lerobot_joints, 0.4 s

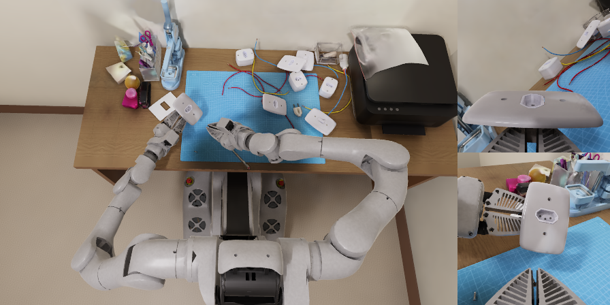R joints -10 -48 -99 -127 79 -29 -28, 496 112 118, 48 61 -63, 84 -52 14, 4. L joints 102 50 11 -97 -6 -16 -3, 589 222 85, 88 -45 -16, -45 -68 -57, 12. Camera -15 55 1252, 34 -1 -94, 1 -100 2
{"right_j1.pos": -9.9, "right_j2.pos": -48.2, "right_j3.pos": -99.1, "right_j4.pos": -127.2, "right_j5.pos": 78.7, "right_j6.pos": -28.7, "right_j7.pos": -27.6, "right_grip.pos": 3, "left_j1.pos": 101.7, "left_j2.pos": 49.6, "left_j3.pos": 11.4, "left_j4.pos": -97.5, "left_j5.pos": -6.1, "left_j6.pos": -16.2, "left_j7.pos": -2.7, "left_grip.pos": 10}

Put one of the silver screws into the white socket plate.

{"right_j1.pos": 3.8, "right_j2.pos": -25.4, "right_j3.pos": -94.3, "right_j4.pos": -107.8, "right_j5.pos": 100.2, "right_j6.pos": -50.3, "right_j7.pos": -33.4, "right_grip.pos": 1, "left_j1.pos": 101.7, "left_j2.pos": 49.6, "left_j3.pos": 11.4, "left_j4.pos": -97.5, "left_j5.pos": -6.1, "left_j6.pos": -16.2, "left_j7.pos": -2.7, "left_grip.pos": 0}
